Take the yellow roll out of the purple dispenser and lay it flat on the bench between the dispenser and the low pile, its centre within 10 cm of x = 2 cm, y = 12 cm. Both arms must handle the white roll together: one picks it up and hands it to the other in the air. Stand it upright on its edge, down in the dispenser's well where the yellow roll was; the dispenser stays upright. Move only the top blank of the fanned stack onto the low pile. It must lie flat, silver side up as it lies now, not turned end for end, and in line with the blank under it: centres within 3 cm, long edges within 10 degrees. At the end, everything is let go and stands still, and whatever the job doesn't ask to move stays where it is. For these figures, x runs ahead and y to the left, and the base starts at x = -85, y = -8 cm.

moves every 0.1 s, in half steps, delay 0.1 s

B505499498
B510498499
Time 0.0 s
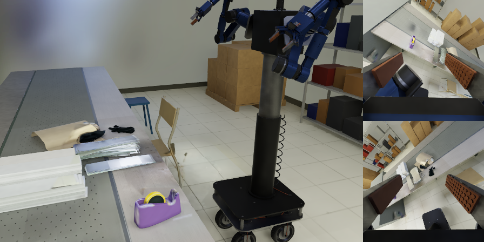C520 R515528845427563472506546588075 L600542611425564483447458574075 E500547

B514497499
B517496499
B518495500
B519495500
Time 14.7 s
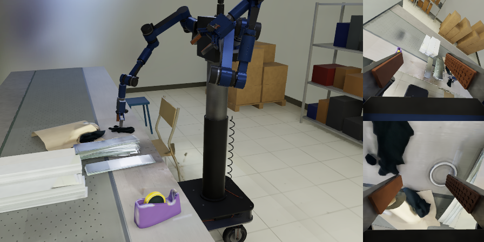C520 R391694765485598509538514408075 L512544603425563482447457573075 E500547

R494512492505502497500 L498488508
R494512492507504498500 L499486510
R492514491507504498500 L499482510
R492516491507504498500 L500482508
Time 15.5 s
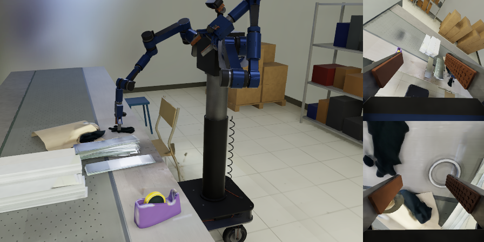C520 R389698763488598516533519408075 L512545603425564483447458574075 E500547

R494510494505502497500 L500480506
R495510494505502497500 L499480504
R495510494 L499480504
R495508494503502499500 L499480504
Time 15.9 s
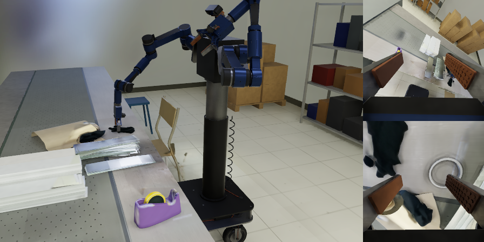C520 R389699762489598519532521408075 L512545603425564483447458574075 E500547

R497506497 L499480504
R497506497502502501500 L501480504
R497506497 L499480502
R497508497503502499500 L499486502
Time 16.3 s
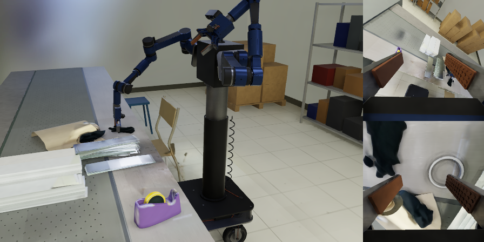C520 R388700762490597520531522407075 L512544604425564483447458574075 E500547

R499504497 L499486502
R497506495 L499490502
R497506497502502501500 L499490502
R498504499 L500486500
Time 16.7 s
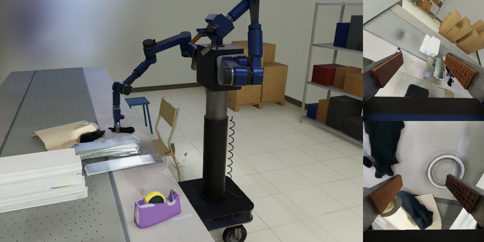C520 R388701762490597522530523407075 L512544604425564483447457573075 E500547

R497508497503500499500 L500490500
R499504497 L500488500
R497506497503502499500 L499490502
L500488500
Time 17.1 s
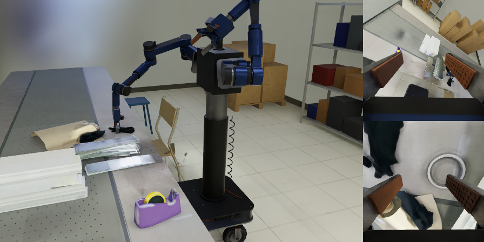C520 R388701761491597523529524407075 L512543604425564483447457573075 E500547

R499504497 L502492501
L500488500
L500490500
L500492500
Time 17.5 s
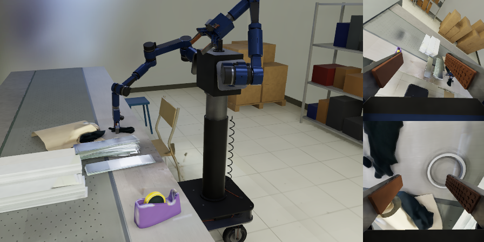C520 R387702761491597523529524407075 L512543604425564483447457573075 E500547

L500496500
hold
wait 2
R501520498491500495500
R504556495474498488500
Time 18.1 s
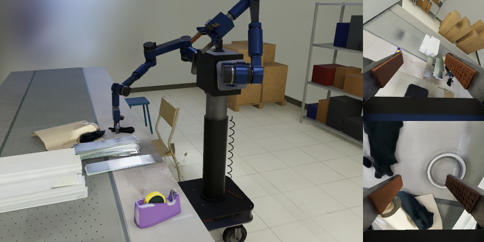C520 R388703760493598520530522407075 L512543604425564483447457573075 E500547

R504574499462500486500
R502556507469504490500
R498524512487504494500
R501506504
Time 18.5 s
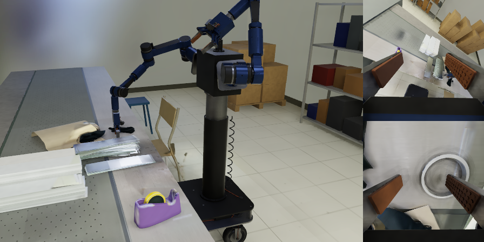C520 R389714761500600500529500404075 L512543604425564483447457573075 E500547

hold
hold
hold
R500500500500500500460
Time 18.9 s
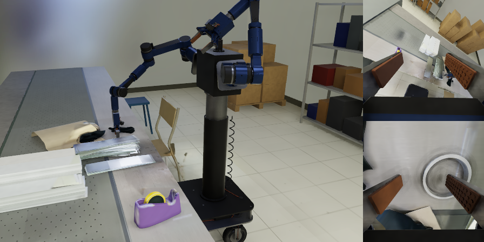C520 R388714761500600500529500404075 L512543604425564483447457573075 E500547

R500500500499500502460
R500500500499500502460
R499500502500500500460
R497500501500500500469
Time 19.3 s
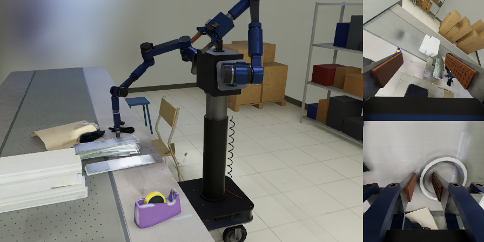C520 R389714760500600500529500404011 L512543604425564483447457573075 E500547

R500502500500500500482
R500502500500500500495
R500500500500500500495
R500500500500500500495
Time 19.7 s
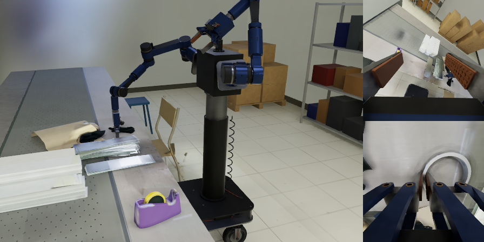C520 R389714760500600500529500404005 L512543604425564483447457573075 E500547

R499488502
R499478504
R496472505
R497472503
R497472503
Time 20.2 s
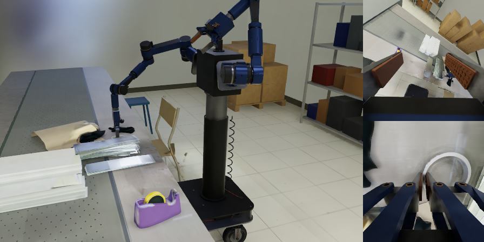C520 R388708761500600500530500405004 L512543604425564483447457573075 E500547

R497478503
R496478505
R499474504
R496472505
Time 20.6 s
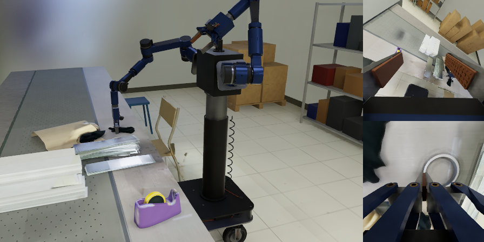C520 R388704761500600500530500405000 L512543604425564483447457573075 E500547

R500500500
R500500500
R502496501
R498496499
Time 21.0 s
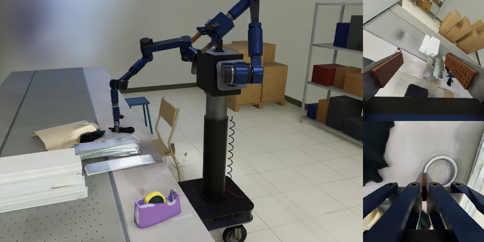C520 R389702761500600500530500405000 L512543604425564483447457573075 E500547

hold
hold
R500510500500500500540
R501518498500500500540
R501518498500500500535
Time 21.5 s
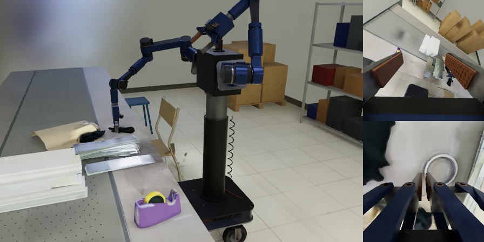C520 R388704762500600500529500404025 L512543604425564483447457573075 E500547

R501516496500500500516
R501516496
R501516496
R501514498
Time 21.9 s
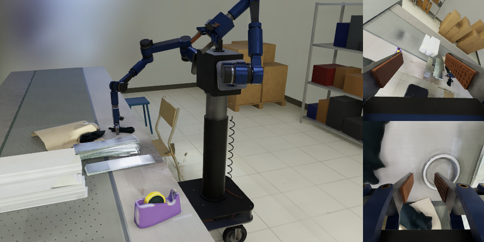C520 R388707761500600500529500404040 L512543604425564483447457573075 E500547

R501512498
R501510498
R501510498
R501510498
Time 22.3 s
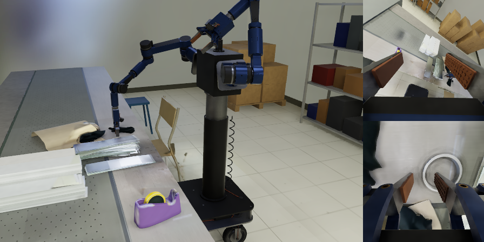C520 R388709761500600500529500404040 L512543604425564483447457573075 E500547

R503508499
R503506499
R500506500
R501506498
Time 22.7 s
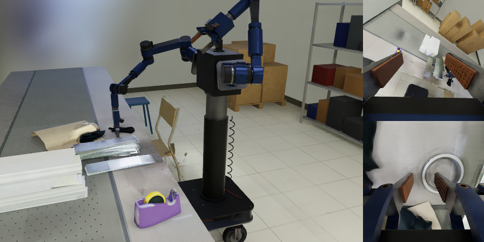C520 R389710761500600500529500404040 L512543604425564483447457573075 E500547

R500506500
R500506500
R501506498
R501506498
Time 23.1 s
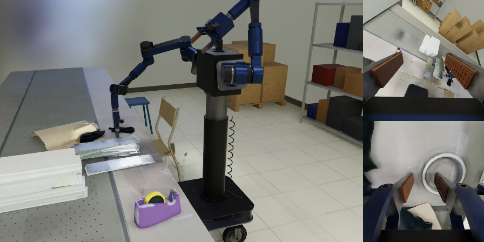C520 R389711761500600500529500404040 L512543604425564483447457573075 E500547

R501506498
R500506500
R501506498
R501506498
